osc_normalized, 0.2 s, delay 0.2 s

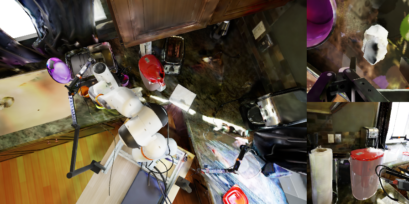R 208 498 77, -4 7 -100, -100 -8 4, 65. Camera 37 39 1354, 18 10 -98, 50 -86 1

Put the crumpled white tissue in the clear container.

[-0.011, -0.024, -0.081, -0.022, 0.008, -0.010, -0.46]
